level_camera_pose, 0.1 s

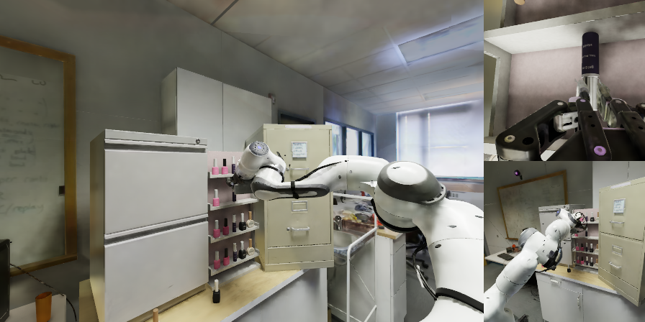R -39 128 982, -29 50 82, -94 -1 -33, 16. Camera 573, 0 -1 100, 100 1 0
R490532495471550582406499467016

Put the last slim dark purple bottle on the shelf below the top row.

R490532496471550582406500467000
